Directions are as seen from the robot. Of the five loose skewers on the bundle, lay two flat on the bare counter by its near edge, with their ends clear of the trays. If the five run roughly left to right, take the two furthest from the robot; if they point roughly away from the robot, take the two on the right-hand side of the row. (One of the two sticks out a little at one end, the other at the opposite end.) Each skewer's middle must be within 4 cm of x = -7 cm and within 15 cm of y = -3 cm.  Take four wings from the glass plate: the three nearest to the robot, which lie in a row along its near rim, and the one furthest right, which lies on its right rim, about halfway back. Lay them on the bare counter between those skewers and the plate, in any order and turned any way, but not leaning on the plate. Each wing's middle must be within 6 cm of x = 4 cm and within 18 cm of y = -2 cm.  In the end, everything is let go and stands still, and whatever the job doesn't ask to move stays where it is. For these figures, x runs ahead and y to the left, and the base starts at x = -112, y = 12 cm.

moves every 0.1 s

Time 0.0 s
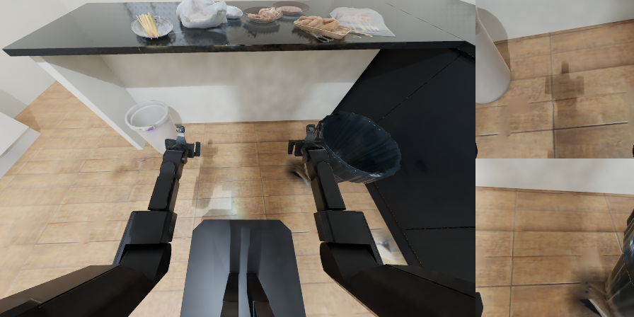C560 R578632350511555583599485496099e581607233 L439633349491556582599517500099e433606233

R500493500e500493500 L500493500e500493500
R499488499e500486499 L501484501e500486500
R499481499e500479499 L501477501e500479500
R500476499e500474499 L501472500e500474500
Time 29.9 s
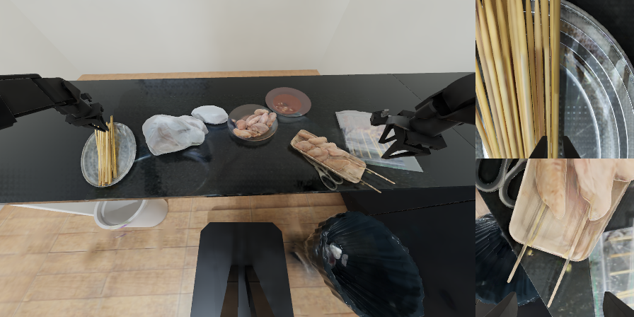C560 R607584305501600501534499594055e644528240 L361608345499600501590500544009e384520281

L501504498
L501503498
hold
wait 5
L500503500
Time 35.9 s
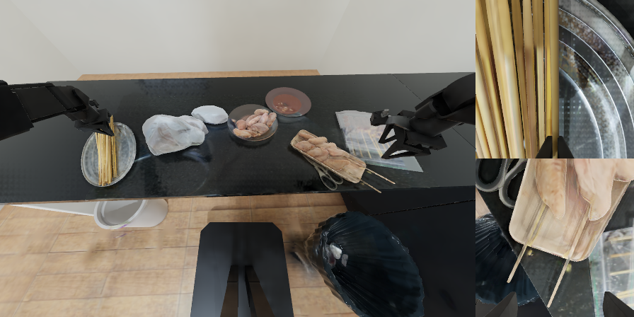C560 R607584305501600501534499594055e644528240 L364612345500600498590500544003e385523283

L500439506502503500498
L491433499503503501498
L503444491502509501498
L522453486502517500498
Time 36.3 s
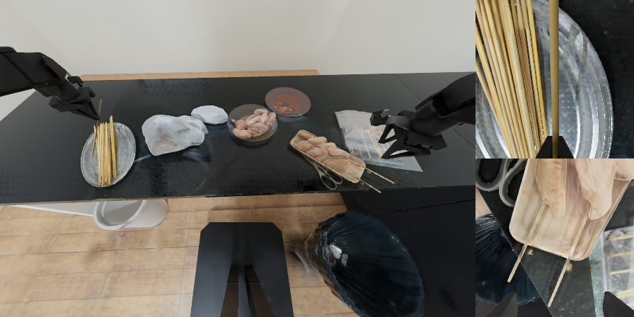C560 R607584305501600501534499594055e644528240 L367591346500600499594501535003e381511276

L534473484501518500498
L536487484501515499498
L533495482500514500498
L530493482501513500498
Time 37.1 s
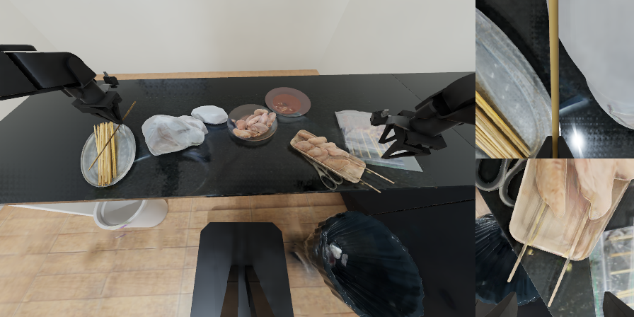C560 R607584305501600501534499594055e644528240 L397588336501600498600499495003e377506269

L529492484502513500498
L529492484501513500498
L530492485502512500498
L531492486502513500498
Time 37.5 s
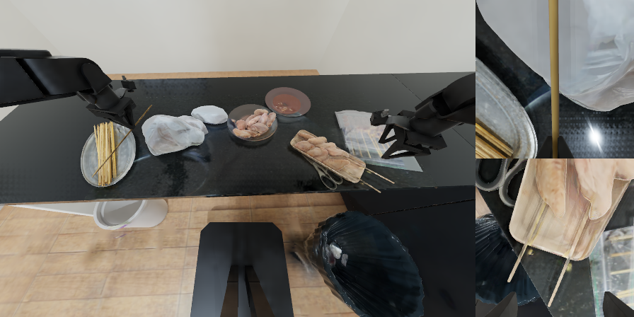C560 R607584305501600501534499594055e644528240 L408588331501600498598499480003e377505269

L533492486501514500498
L534492488502514501498
L537492489502515501498
L539491489502515500498
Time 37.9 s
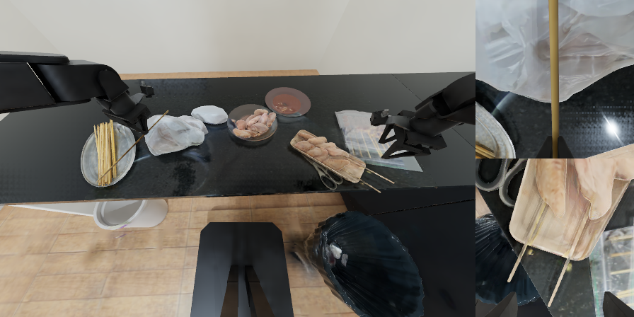C560 R607584305501600501534499594055e644528240 L423588324501600497592498461003e379505272

L536491489502515500498
L535492489502515500498e507499510
L536492489502515501498e509499512
L538494488502515500498
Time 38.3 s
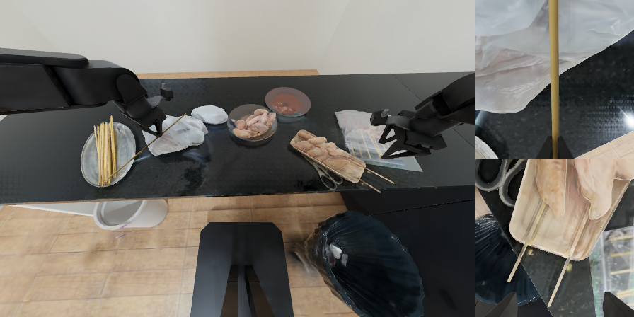C560 R607584305501600501534499594055e645528240 L437587321500600498583499445003e382505277

L538496486501515500498
L537496486501514500498
L537495487502515500498
L537495487501515499498
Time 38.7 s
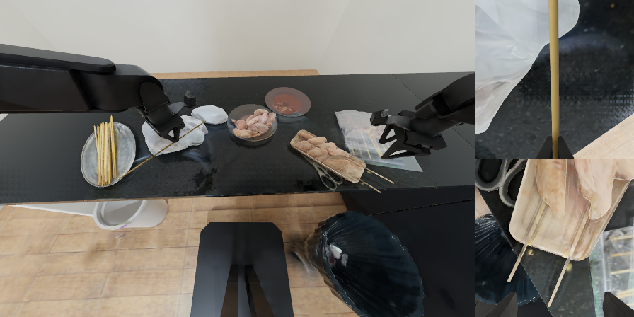C560 R607584305501600501534499594055e645528240 L451587315499600498571499430003e389505285

L536496487501515499498
L535496487501514500498
L536496486501514500498
L537495487502515499498
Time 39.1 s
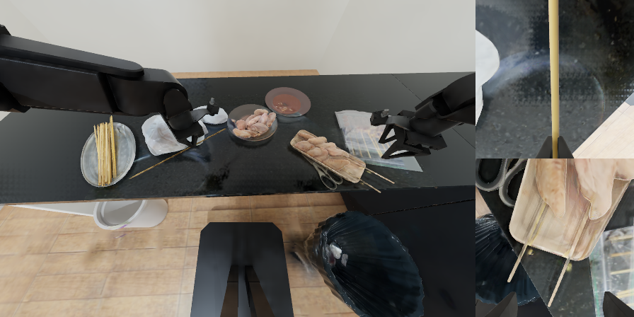C560 R607584305501600501534499594055e645528240 L466587310500600497557498418003e398505294

L535495488502515500498
L534496487501514500498
L536496488502514499498
L535496487502514499498e534493519
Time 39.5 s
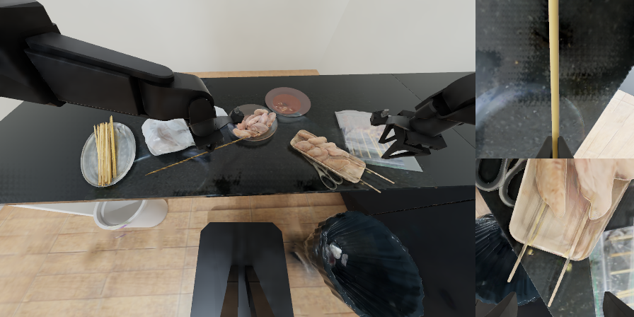C560 R607584305501600501534499594055e645528240 L480587306500600498541498409003e410506302

L535496487501515500498e536491518
L531503488501515501498
L528509492502514500498
L523513494502512501498
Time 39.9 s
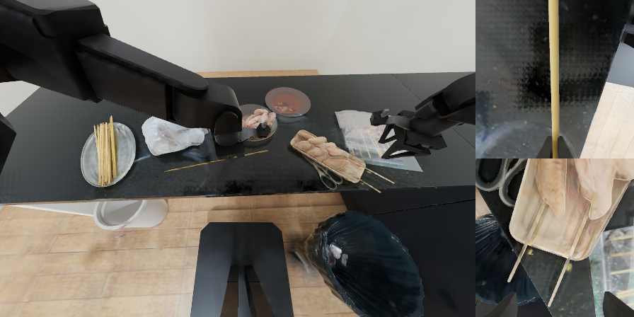C560 R607584305501600501534499594055e645528240 L493588300501600498522498403003e423506308

L512525497501511502498
L505532503501512501498
L497537504500510502498
L497535507502505501498e501530502
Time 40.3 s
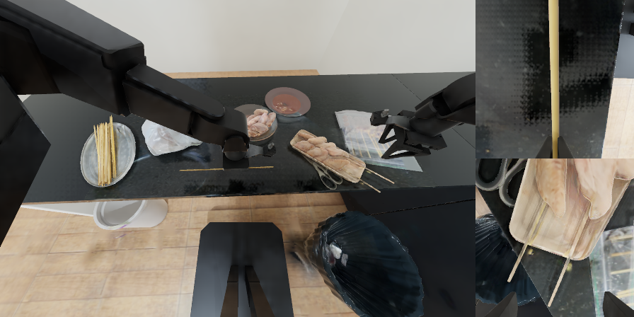C560 R607584305501600501534499594055e645528240 L498602298501600498502498400003e431514312

L496531506e497533500
L496527503
L496518510502498501498
L494510511502498501498
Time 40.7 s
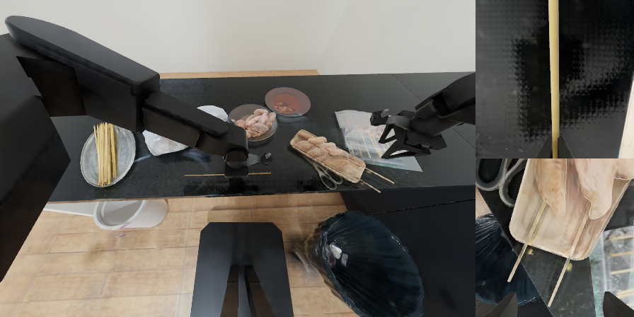C560 R607584305501600501534499594055e645528240 L498612297501600497502497400003e431525312

L495510507e491516496
L496510506e491520496
L497510505
L493506512503497501498
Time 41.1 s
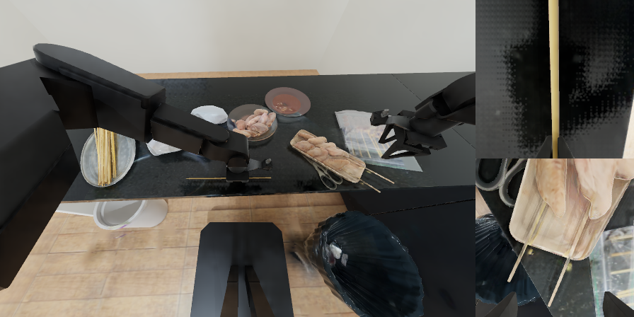C560 R607584305501600501534499594055e645528240 L499617296501600496501496400003e431531311

L492505513503497501498
L492507509502498501498e490510496
L493507509502498501498e490512495
L493506508501497500498
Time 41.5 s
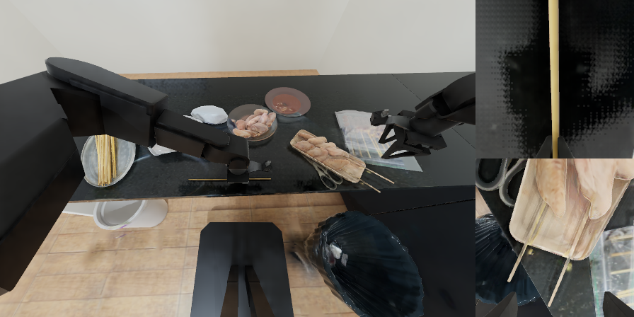C560 R607584305501600501534499594055e645528240 L499620296501600496500496400003e431535310

L491502512503497501516
L490499513503497501516
L491499511502497501512
L490499511502497501500
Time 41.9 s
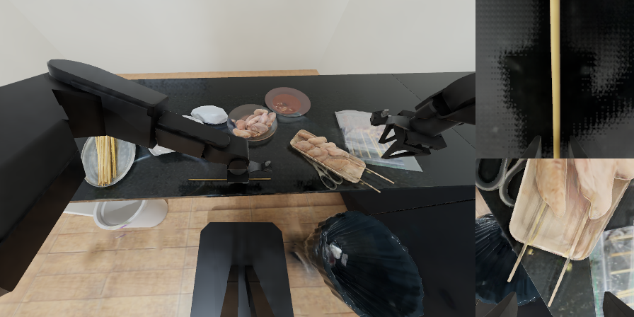C560 R607584305501600501534499594055e645528240 L499620296501600497500497400017e431536310

L491498510502497501500
L490499511502497501500
L493499509
L495498507
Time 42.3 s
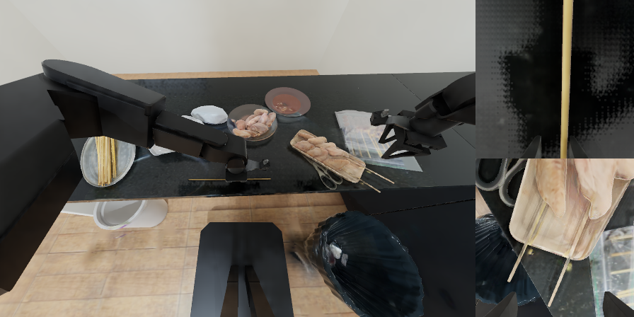C560 R607584305501600501534499594055e645528240 L498620297501600497502497400017e429536310

L497499505
L497499505
L497499504
L498499504
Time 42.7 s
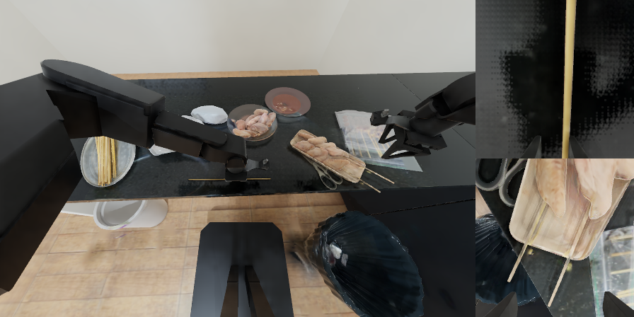C560 R607584305501600501534499594055e645528240 L497620298501600498502498400017e429536310

L498499503
L499499502
L500499502
L500498502
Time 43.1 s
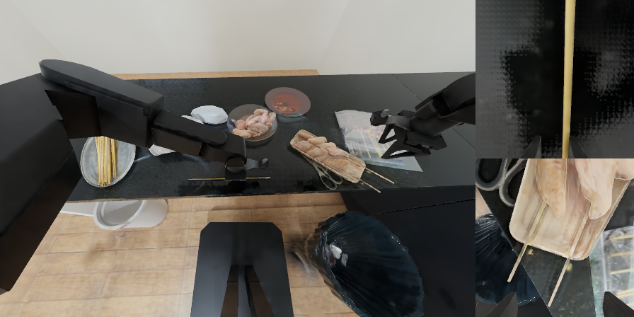C560 R607584305501600501534499594055e645528240 L497620298500600498503498400017e428535310

L501498501
hold
L502499498
L502499497
L502499497
L502499497
L502499497
L502499498
L502499498
L501499499
hold
L500482500
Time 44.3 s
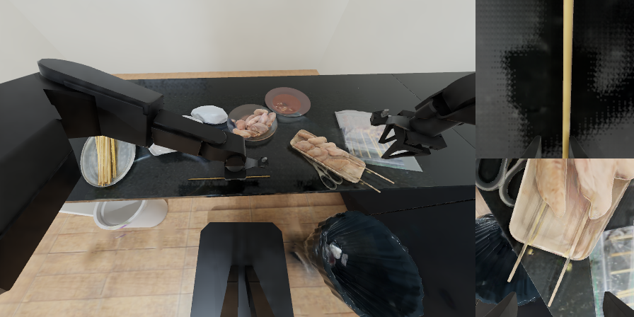C560 R607584305501600501534499594055e645528240 L496620299499600499503499400017e427534310

L500465500
L493457501500493499500
L482460502501485498500
L468477501500484499500
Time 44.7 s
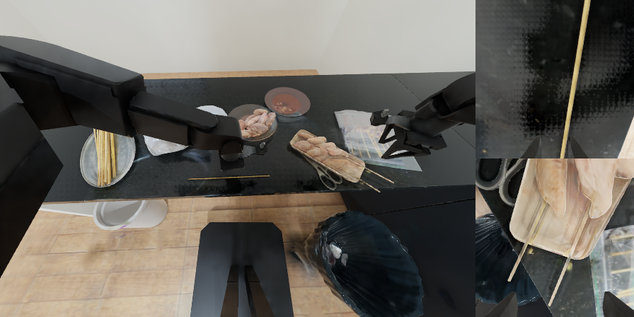C560 R607584305501600501534499594055e645528240 L493607301499600500515500401017e423527309

L464488501499486499500e465481486
L471495500498489500500e476483489
L469497503500489501500
L466500500499486500500
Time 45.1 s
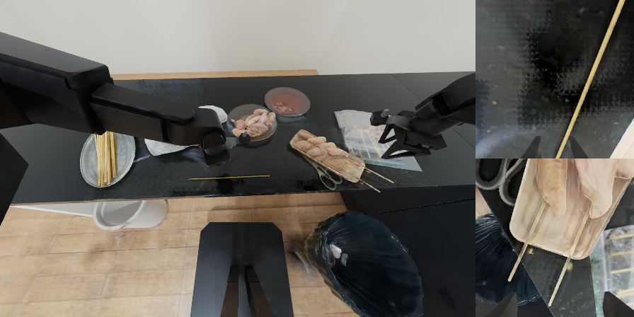C560 R607584305501600501534499594055e645528240 L480603304500600501535501406017e411522303

L467502498498488500500
L468502498498488500492
L467502499498487500492
L469502498498488500500
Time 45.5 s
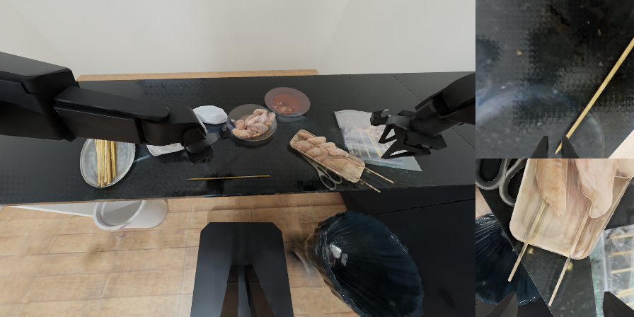C560 R607584305501600501534499594055e645528240 L467603306499600501551501414008e399520296

L468501499498487500500
L468501500498486499500
L470501500499488500500
L469501502499487500500
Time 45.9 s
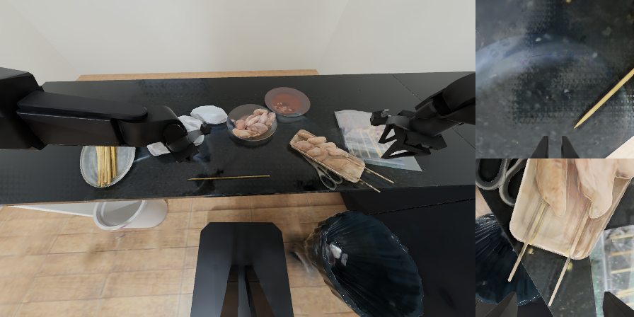C560 R607584305501600501534499594055e645528240 L456604307499600500565500424008e390519288

L468501503499486500500
L469500504500487500500
L467501505500486500500
L465501507499484500500
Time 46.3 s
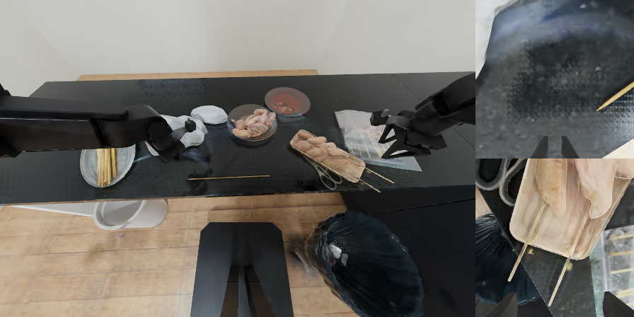C560 R607584305501600501534499594055e645528240 L445603308500600499576499435008e383518280

L467501506499485500500
L465501507500485500500
L464501507500484500500
L466501506500486501500
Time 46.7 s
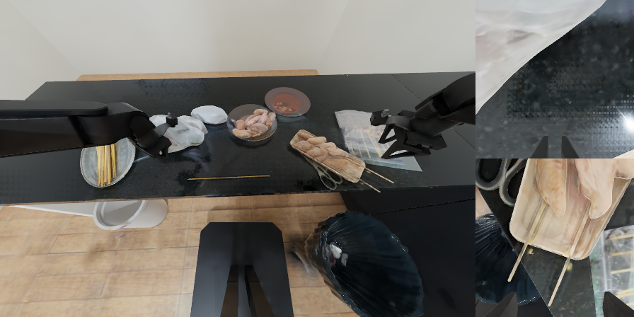C560 R607584305501600501534499594055e645528240 L433603310500600499587500450008e378517272

L465501506500485501500
L464501506500484500500
L466501506500486500500
L464502505500485500500
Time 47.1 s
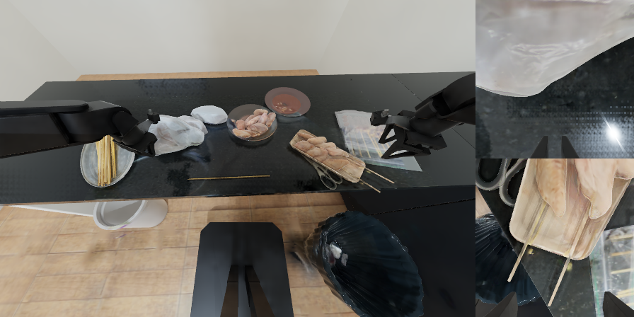C560 R607584305501600501534499594055e644528240 L421603312500600499594500466008e374516266

L463501506500484500500
L466501505499486501500
L464501504500485501500
L463501505500484500500
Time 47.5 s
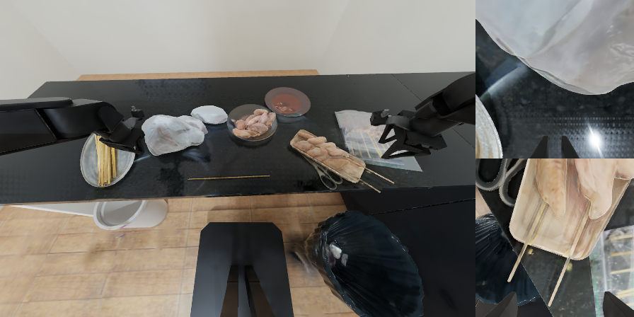C560 R607584305501600501534499594055e644528240 L410603315500600500599500483008e372515261

L464501504500485500500
L462502504500485501500
L462502504499484500500
L465503502499486500500
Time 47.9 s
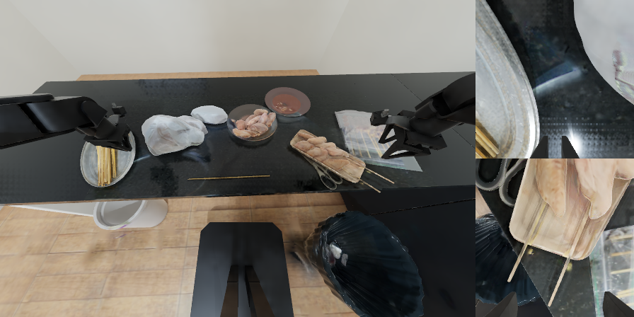C560 R607584305501600501534499594055e644528240 L398602318500600500600500502008e371514258

L461503502500485501500
L460504501499483500500
L464504500499485501500
L462504500499485501500
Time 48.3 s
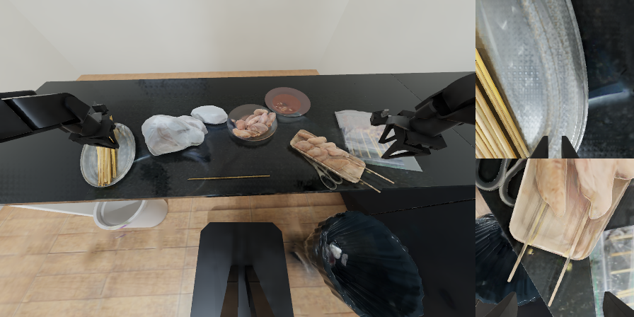C560 R607584305501600501534499594055e644528240 L387602320500600501598500520008e370514256

L464504500499485500500
L463504500499486501500
L469507498499487500500
L474509498499489500500
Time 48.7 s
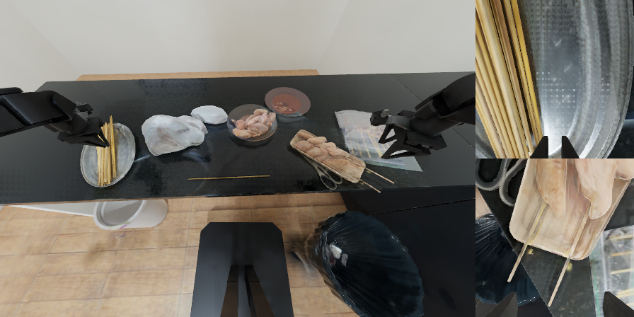C560 R607584305501600501534499594055e644528240 L376603322500600501594500535008e370515256

L478509497498491501500
L484508498499492500500
L488508499499494499500
L493507498499496500500
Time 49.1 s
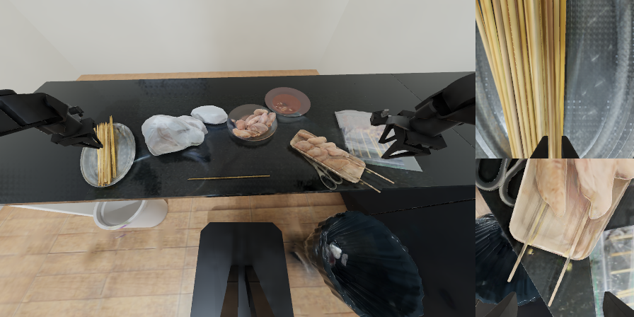C560 R607584305501600501534499594055e644528240 L370604322499600501590500543008e370515256

L498508499
L504510499
L505513498
L505513499
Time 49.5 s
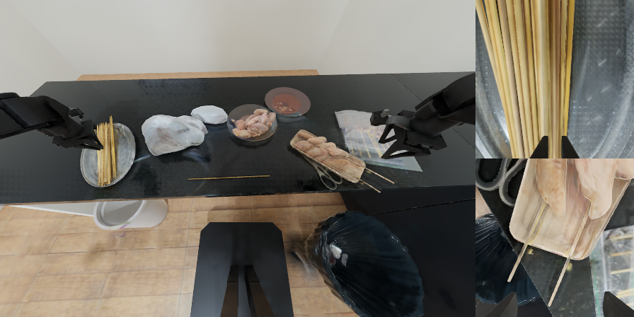C560 R607584305501600501534499594055e644528240 L369606321499600501589501545008e370516256

L505511500
L504508500
L503506499
L503506499
